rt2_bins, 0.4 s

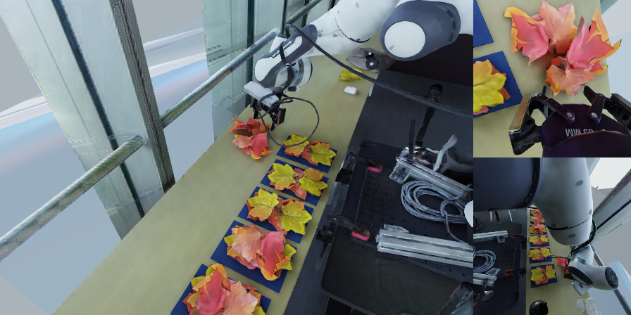R 704 -207 22, 13 10 -99, 96 -27 10, 90. Camera 345 637 682, 37 -64 -68, -87 -50 0

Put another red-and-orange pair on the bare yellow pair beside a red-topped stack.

0 128 128 128 128 128 128 0
